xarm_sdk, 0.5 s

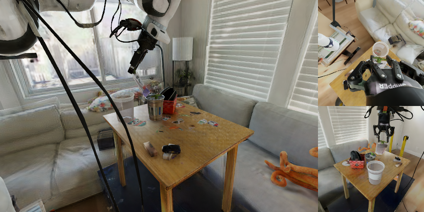R 538 150 277, -29 46 -84, 79 61 7, 55. Camera 133 -437 385, 64 67 -38, 72 -70 -3
arm.set_servo_cartesian([538.4, 150.2, 276.5, 175.3, -32.6, 130.4])
arm.set_gripper_position(527)

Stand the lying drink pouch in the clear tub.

arm.set_servo_cartesian([531.4, 212.4, 304.6, 175.4, -48.1, 126.6])
arm.set_gripper_position(140)
